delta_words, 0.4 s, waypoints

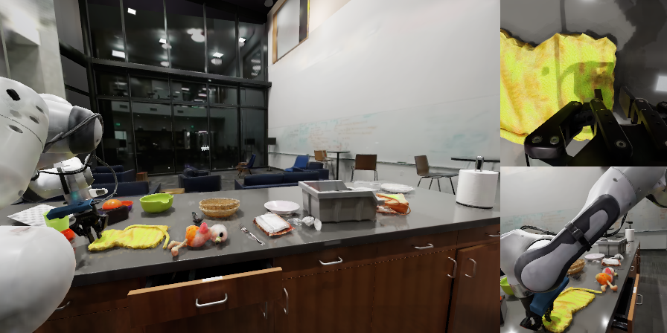R -652 390 743, 21 98 3, -95 21 -23, 29. Camera 416, 0 12 99, 100 1 0

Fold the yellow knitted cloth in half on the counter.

R down 5 away 3 tipaway 1 close 1
